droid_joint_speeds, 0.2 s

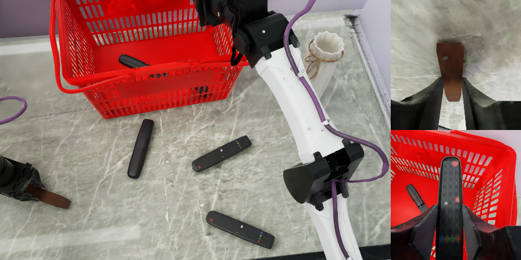R joints 25 147 163 -37 0 0, 613 -28 289, 86 39 -34, 41 -91 0, 35. L joints 23 106 63 -48 0 -47, 275 391 17, 0 -1 -100, 94 -35 0, 28. Camera 14 0 870, 44 0 -90, -1 -100 0

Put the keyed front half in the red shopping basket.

[0.00, 0.03, 0.03, -0.03, 0.00, 0.00, 1.00, 0.00, 0.00, 0.00, 0.00, 0.00, 0.00, 0.75]
